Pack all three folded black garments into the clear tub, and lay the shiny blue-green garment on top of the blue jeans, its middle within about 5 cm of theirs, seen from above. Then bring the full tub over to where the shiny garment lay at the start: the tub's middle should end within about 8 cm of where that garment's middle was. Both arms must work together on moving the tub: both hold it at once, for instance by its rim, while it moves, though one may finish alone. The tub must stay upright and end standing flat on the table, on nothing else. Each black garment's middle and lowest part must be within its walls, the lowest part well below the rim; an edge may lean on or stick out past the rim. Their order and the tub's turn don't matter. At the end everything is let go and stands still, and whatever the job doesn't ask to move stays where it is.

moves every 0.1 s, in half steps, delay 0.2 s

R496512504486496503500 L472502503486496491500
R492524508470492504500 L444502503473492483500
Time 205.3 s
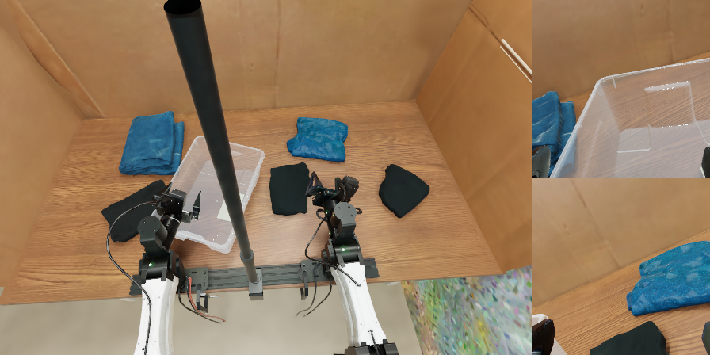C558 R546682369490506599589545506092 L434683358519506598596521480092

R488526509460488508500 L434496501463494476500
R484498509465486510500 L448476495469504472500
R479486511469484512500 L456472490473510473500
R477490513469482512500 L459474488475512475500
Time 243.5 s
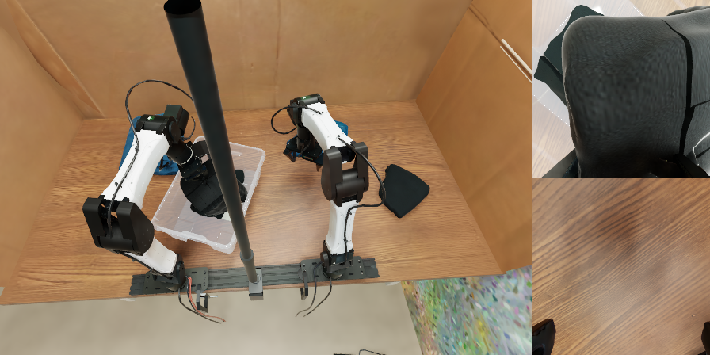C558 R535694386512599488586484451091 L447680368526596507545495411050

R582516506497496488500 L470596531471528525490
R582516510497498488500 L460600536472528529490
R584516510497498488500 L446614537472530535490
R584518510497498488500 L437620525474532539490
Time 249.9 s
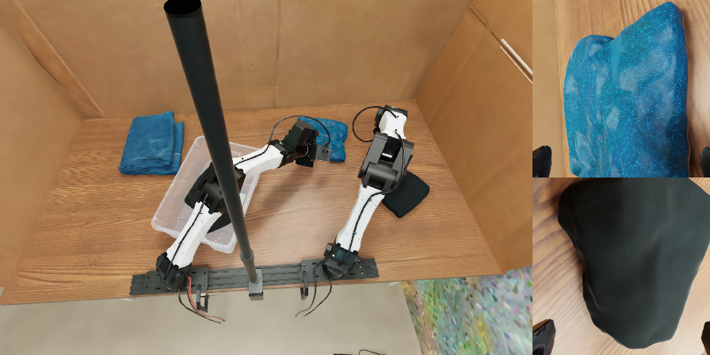C558 R614708388541586470571450450091 L545705418558559556490573432091

L510514499
L508512498
L506508500
hold
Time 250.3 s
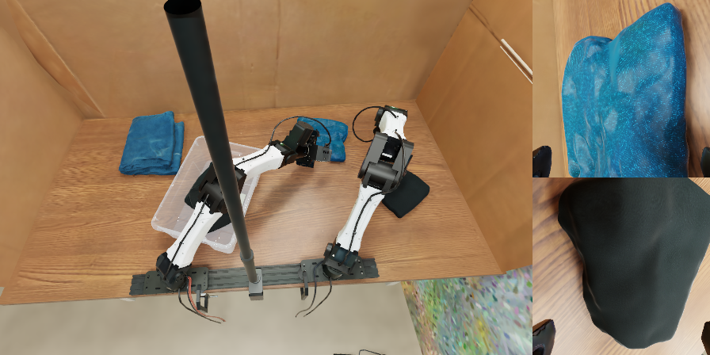C558 R614708388541586470571450450091 L546707417557560556490573432091

L500496502
hold
hold
hold
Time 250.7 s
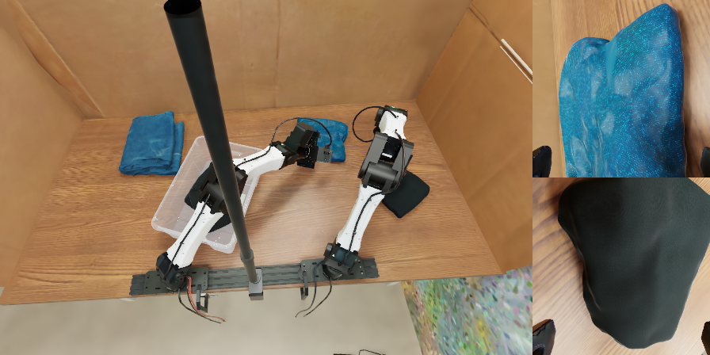C558 R614708388541586470571450450091 L546707418558560556490573432091

R507522490 L491520514
R513544483 L485540525
R511556473 L480564529
R516552469 L477578527
R513544477 L477570523
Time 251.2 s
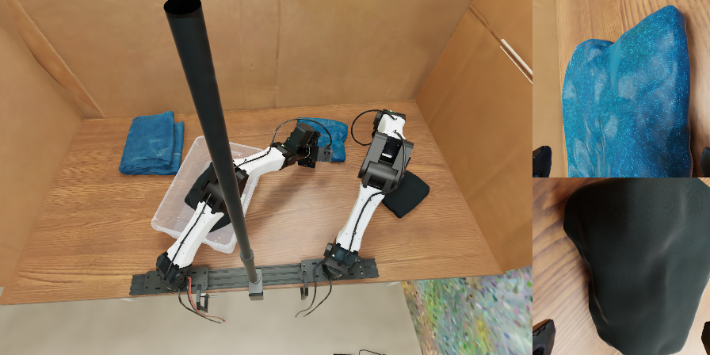C558 R614715388541587472571450450091 L547710419558558557491574434091

R509540482 L481556513
R509530484496500502485 L490542509498502500483
R509526482494502502485 L492542508496504502483
R513524481494502502476 L490546509494504504473
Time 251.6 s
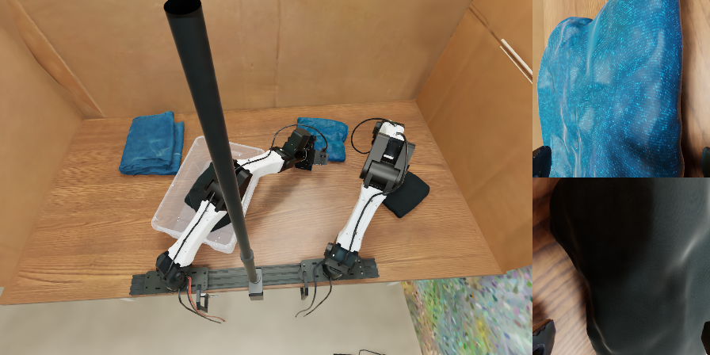C558 R616720386541587473571450450088 L545717422557558558492575434087

R513524481494502502483 L491542516496504502481
R509520480494500502460 L489526513496502502460
R507516482494500502460 L487520511496502502460
R505514484494502502460 L486514509496502502461
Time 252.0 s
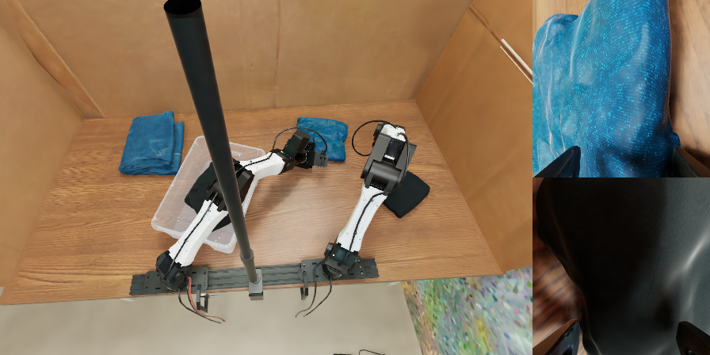C558 R617722385541587472571450450045 L546722423558558557491574433039

R501516484496502504474 L484516507496502502476
R499516486496502506490 L484516505496502502478
R499516486496502506492 L484516505496502502478
R499516486496504506492 L486516505496500502478
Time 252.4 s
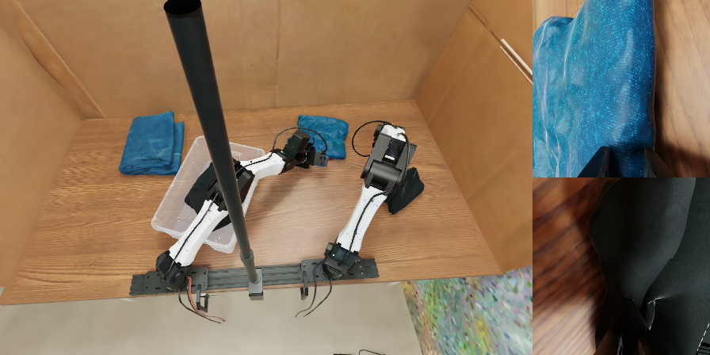C558 R618722385543586472570449451009 L546722424558558557491574434022

R497516488498502504492 L488516503
R469474488 L482470501
R442432489 L472424499
R422392494 L466376500
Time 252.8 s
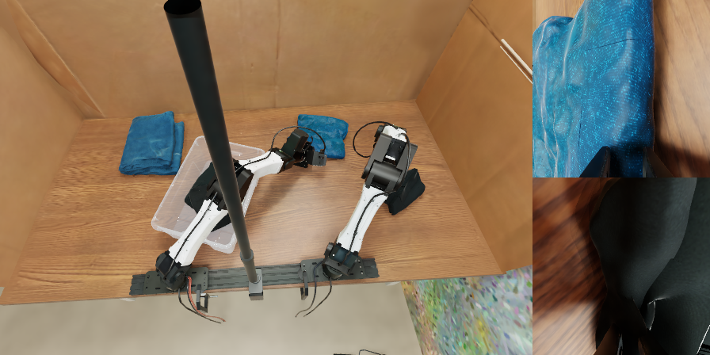C558 R618723384542586471570449451009 L545722424559558556490574433021

R419356518514502495492 L466334504
R446374533523502489492 L486342509510500491490
R480410543527502485492 L507354510517502485490
R472400533529502483492 L508334506519502485482
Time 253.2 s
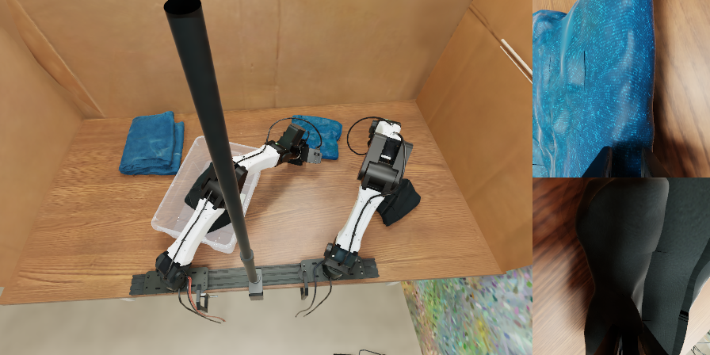C558 R607714378536585462574449457009 L538718423553567551486567427019

R475408527525502487492 L508356500515504487500
R455374528533500484492 L500320502517502487500
R468392530531500484492 L504336504517502485500
R478412531529500485492 L508358502517504485500
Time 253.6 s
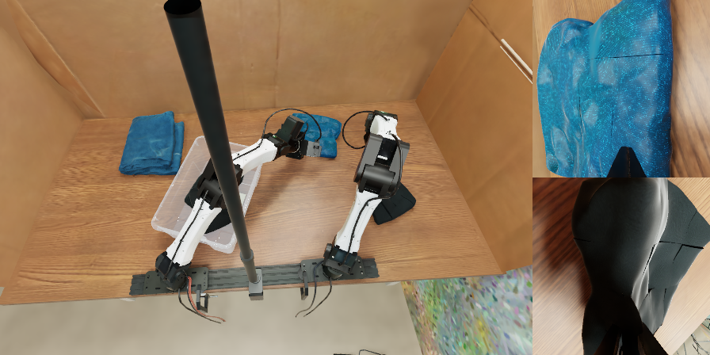C558 R602705378538585464572449454009 L536708424553567552487567427000

R471400529529502485492 L502340498517504487500
R451376520529502485492 L490322493512504491500
R457382526533500486492 L496328498517504487500
R476406531535500486492 L506348502521504483500
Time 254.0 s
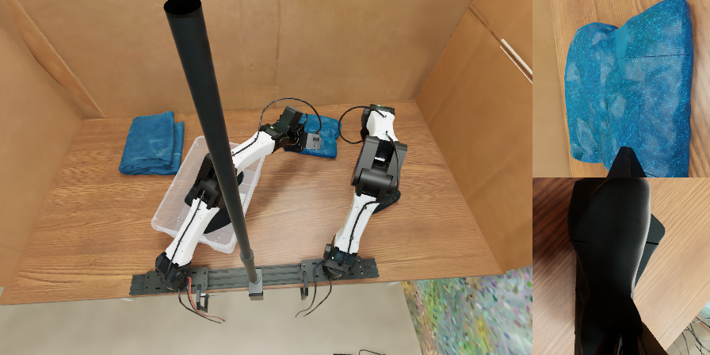C558 R596697378540585466571448453009 L534698424552569551486566426000

R493434524527502489492 L506394494515504487500
R497448518520502491492 L509422488510504491500
R497448518518500491492 L509426488510504491500
R497448518518500491492 L509426490510504491500
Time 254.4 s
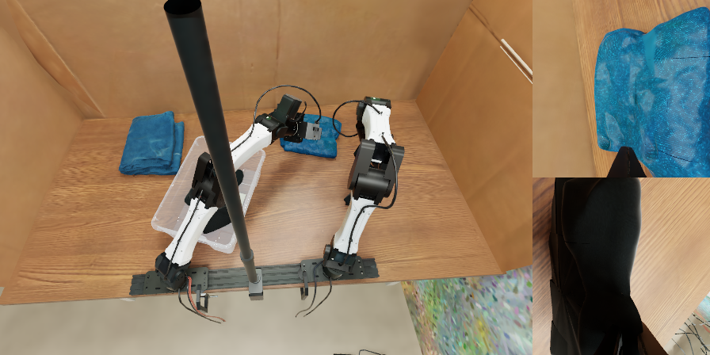C558 R594692380542586471570450449009 L534688426554564554488569429000

R497454514516498491492 L509428490510502491500
R497466510512498493492 L509438490508502492500
R502480504506498494492 L504462494506502494500
R504494502 L504488498
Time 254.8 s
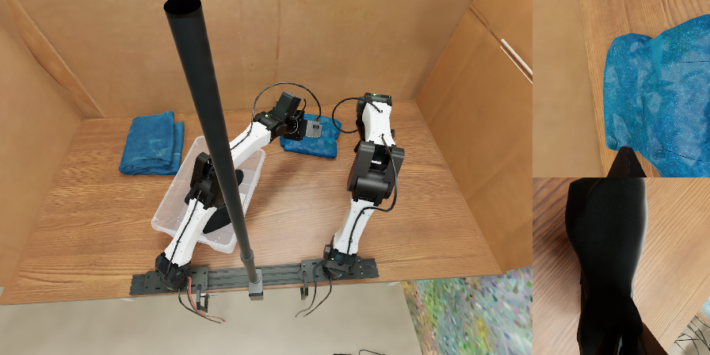C558 R593686382544587478569452445009 L534681426557561556490572432000

R504500500 L504512498
L502522498
L502522498
L502520498
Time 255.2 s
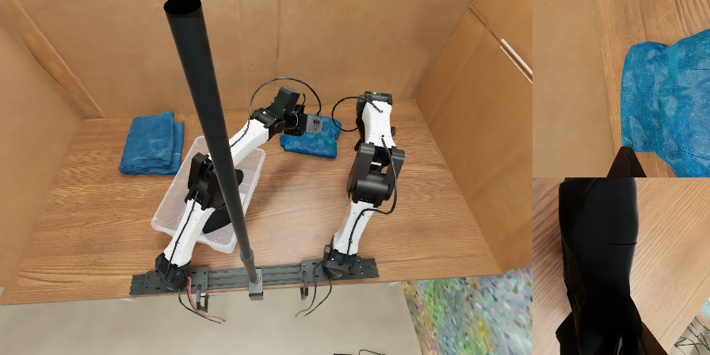C558 R593685382545587479568452445009 L534676425558558557491574433000

L502522498
L502522498
L500522498
L500518498
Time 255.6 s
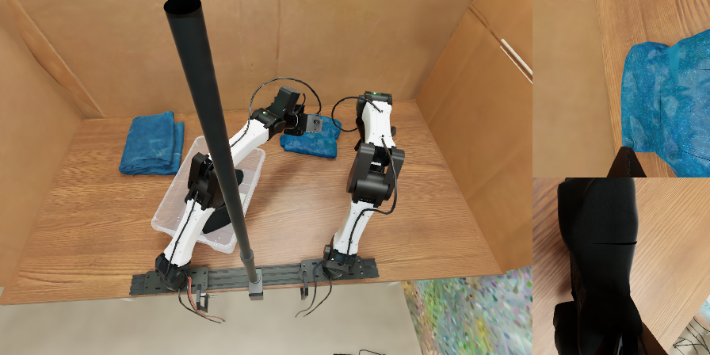C558 R593685382545587479568451445009 L534677425558558557492574433000

L502512500
L502508500
L502508500
L502508500
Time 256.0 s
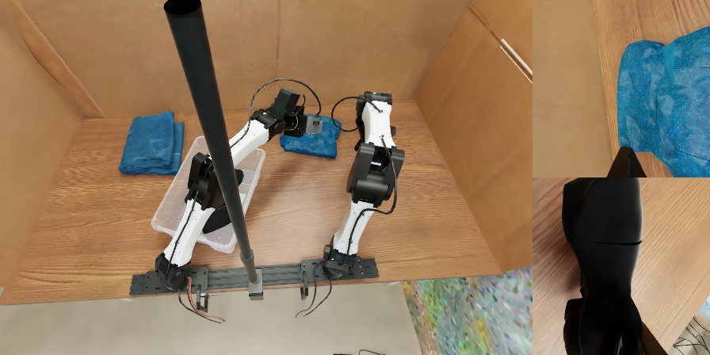C558 R593685382545587479568451445009 L534678425558559557491574433000

L502508500
L502506500
L502506500
L502506500
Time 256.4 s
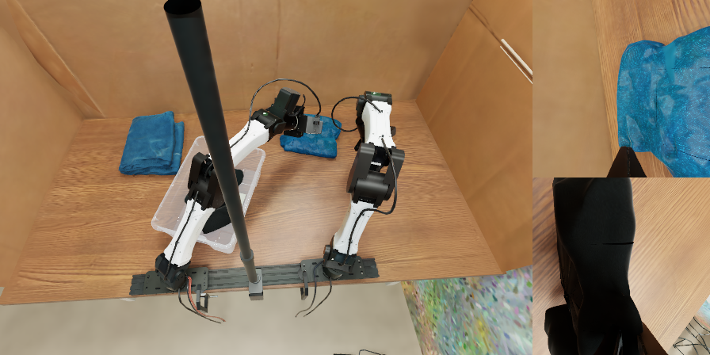C558 R593685382545587479568451445009 L534678425558559557491574433000

L502506500
L500506502
L500506502
L500504502
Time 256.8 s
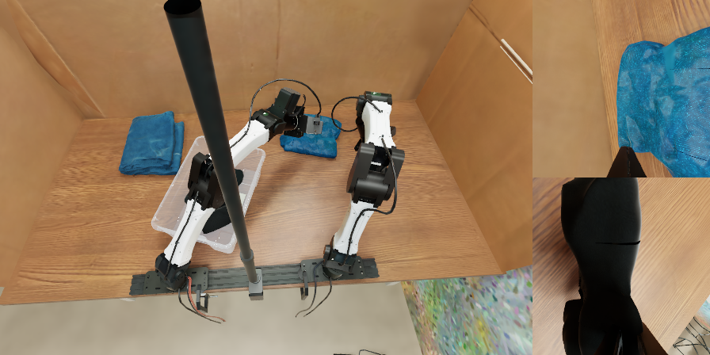C558 R593685382545587479568451445009 L534678425558559556491573433000

hold
hold
L500496500
L500496500
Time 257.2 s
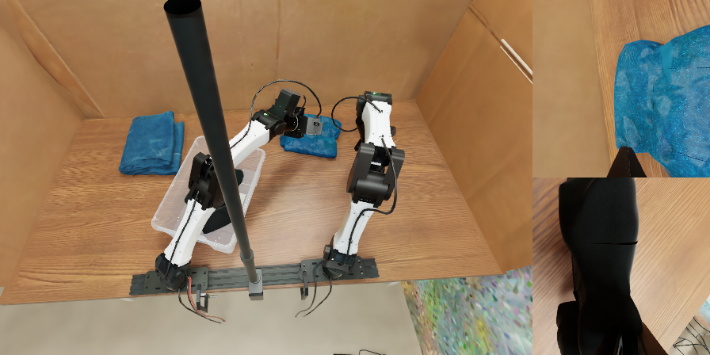C558 R593685382545587479568451445009 L534679425558559556491573432000

L500496502
L500496502
L500496500
L500496500
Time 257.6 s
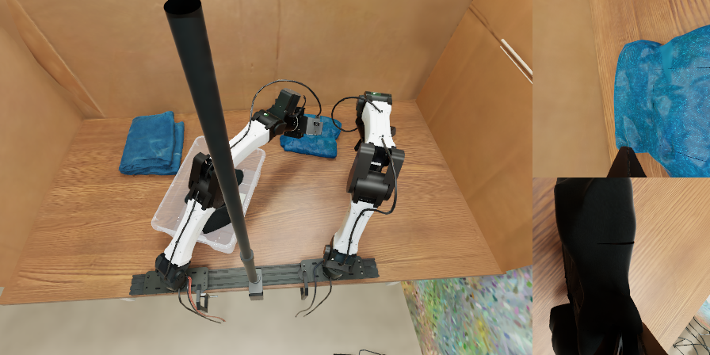C558 R593685382545587479568451445009 L534679425558559556490573432000

L500496502
L500496500
L500496500
L500496500
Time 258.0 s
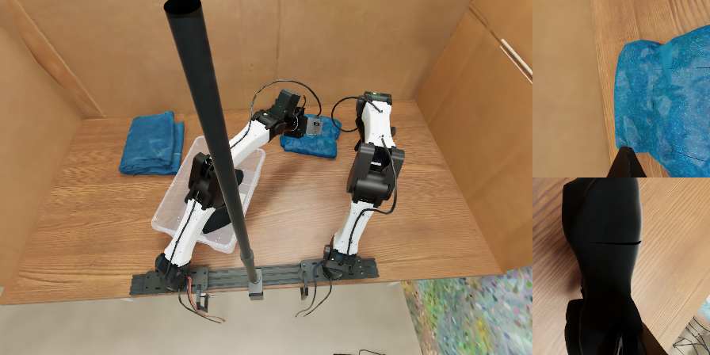C558 R593685382545586479568451445009 L534679425558559556491573432000

hold
hold
hold
hold
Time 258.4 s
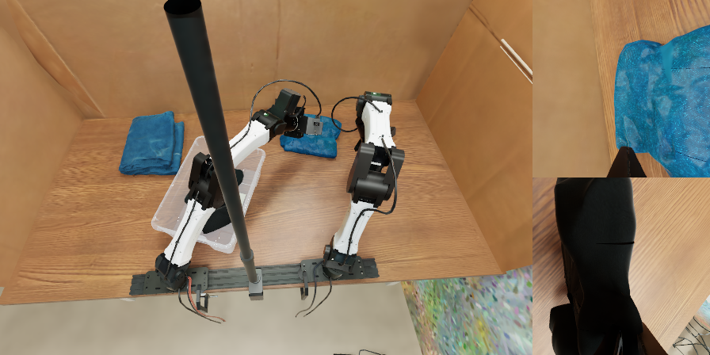C558 R593685382545586479568451445009 L534679425558559556491573432000

hold
hold
hold
hold
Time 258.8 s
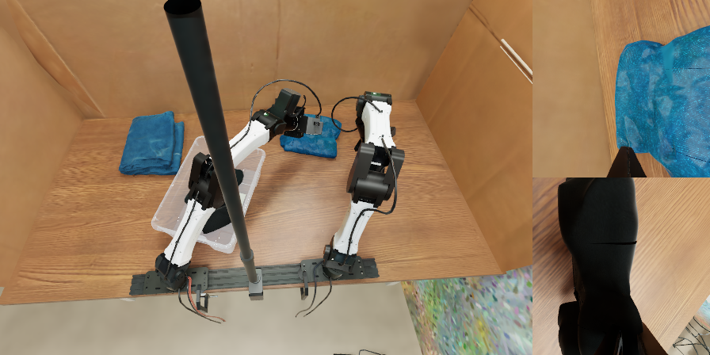C558 R593685382545586479568451445009 L534679425558559556491573433000

hold
hold
hold
hold
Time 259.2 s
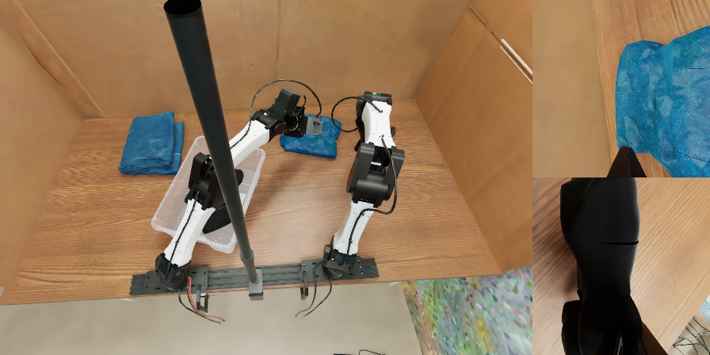C558 R593685382545586479568451445009 L534679425558559556491573433000

hold
hold
hold
hold
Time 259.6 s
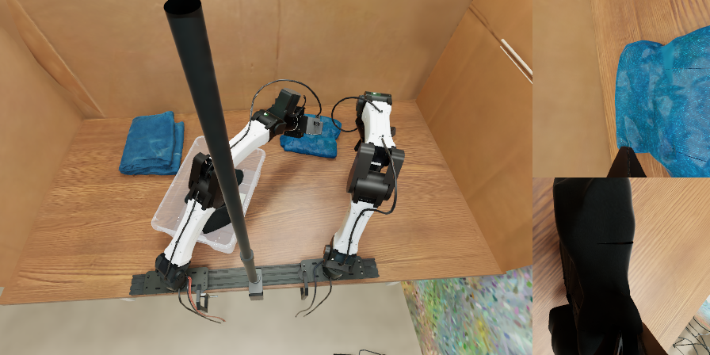C558 R593685382545586479568451445009 L534679425558559556491573433000

hold
hold
hold
hold
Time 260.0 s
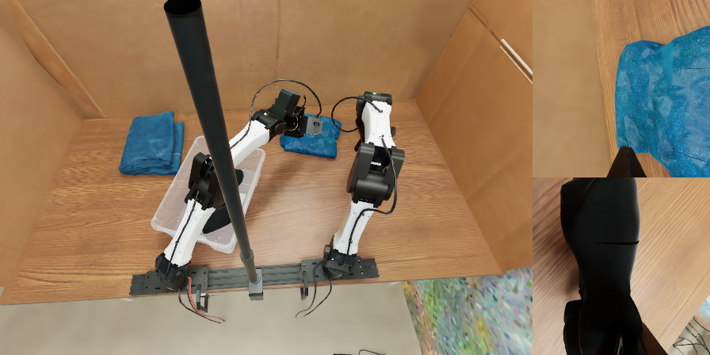C558 R593685382545586479568451445009 L534679425558559556491573433000

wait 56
L504530500496498500540
L510558501492498502540
L514588499488496503540
L514622497482496505540
L506620498482496507540
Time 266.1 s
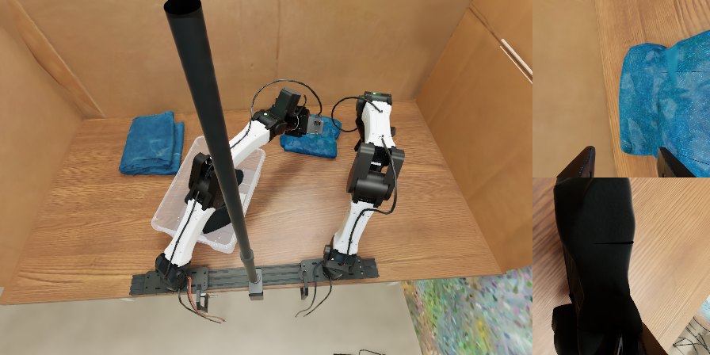C558 R593685382545587479568451445009 L536678426559557557492575434049

L502624498480494507523
L502610498484494505508
L504602498484494503500
L500592494484496505500
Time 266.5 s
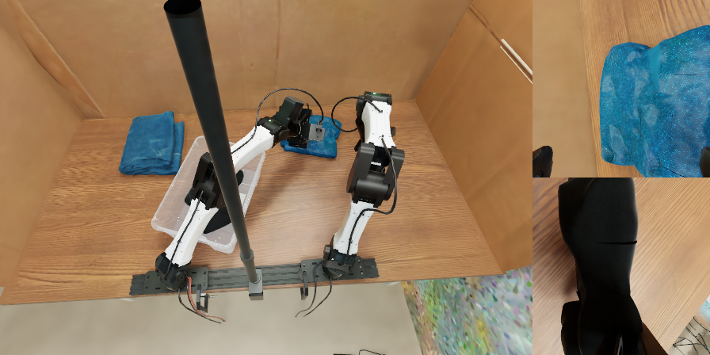C558 R593685382545587479568451445009 L538689426558560555491572431091

L500590494486496505500
L498582496486496505500
L500582494486496505500
L498582494486496505500
